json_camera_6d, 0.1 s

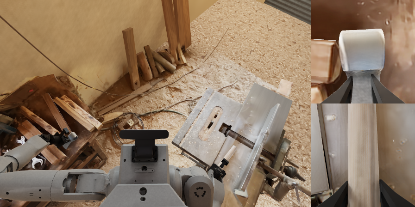R 445 478 1325, 37 18 91, 71 58 -40, 39. L -659 272 1379, 31 17 94, 66 67 -34, 24. Camera 1397, 3 -50 -86
{"right": {"position": [0.445, 0.478, 1.325], "rotation": [0.601, -0.794, -0.090, 0.707, 0.580, -0.404], "gripper": 0.039}, "left": {"position": [-0.659, 0.272, 1.379], "rotation": [0.683, -0.725, -0.095, 0.663, 0.669, -0.336], "gripper": 0.024}}

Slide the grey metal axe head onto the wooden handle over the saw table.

{"right": {"position": [0.445, 0.478, 1.325], "rotation": [0.600, -0.795, -0.090, 0.707, 0.580, -0.405], "gripper": 0.000}, "left": {"position": [-0.653, 0.284, 1.381], "rotation": [0.677, -0.732, -0.083, 0.664, 0.655, -0.359], "gripper": 0.000}}
